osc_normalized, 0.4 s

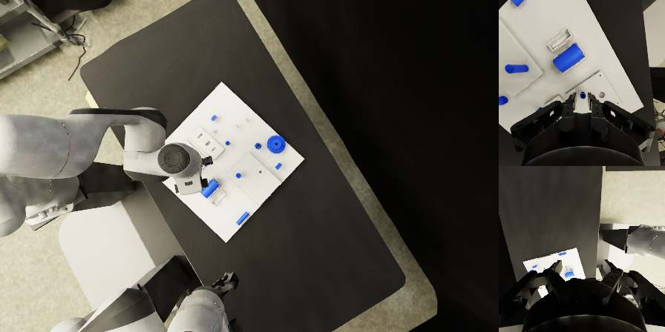R 337 -241 315, 1 1 -100, -100 0 -1, 85. L 429 67 55, 0 1 -100, -94 34 0, 25. Camera 546 -74 1176, 3 4 -100, 85 -52 0

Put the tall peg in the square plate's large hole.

[0.000, 0.000, 0.000, 0.000, 0.000, 0.000, -1.00, 0.201, -0.199, 0.196, 0.000, 0.002, -0.430, 0.27]
